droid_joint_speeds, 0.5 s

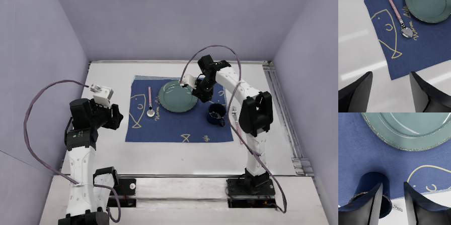R joints 23 123 111 -63 -13 -58, 417 -115 111, 12 31 -95, 99 -15 7, 36. L joints 11 43 47 -38 27 13, 245 283 233, 80 -31 -51, -32 -94 8, 59. Camera -178 53 960, 51 0 -86, 0 -100 0

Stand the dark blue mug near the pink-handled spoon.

[-0.21, -0.03, -0.07, -0.13, -0.25, -0.42, 0.62, 0.00, 0.00, 0.00, 0.00, 0.00, 0.00, 0.38]
